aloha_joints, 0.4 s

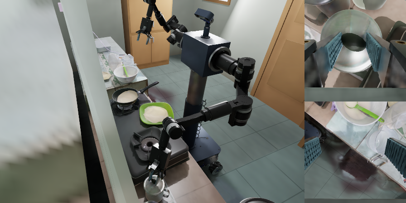R joints 52 -3 -110 101 122 -19, 301 -492 525, 30 0 -95, 61 -76 19, 84. L joints 8 44 -51 103 -66 140, 632 566 158, 29 17 -94, 53 -85 0, 35. Camera 835 1037 1057, -31 -74 -59, -92 38 0
[0.147, 0.762, -0.892, 1.805, -1.150, 2.437, 0.41, 0.902, -0.055, -1.929, 1.770, 2.132, -0.338, 1.00]

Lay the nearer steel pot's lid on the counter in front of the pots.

[0.113, 0.745, -0.914, 1.801, -1.183, 2.439, 0.37, 0.902, -0.055, -1.929, 1.770, 2.132, -0.338, 1.00]
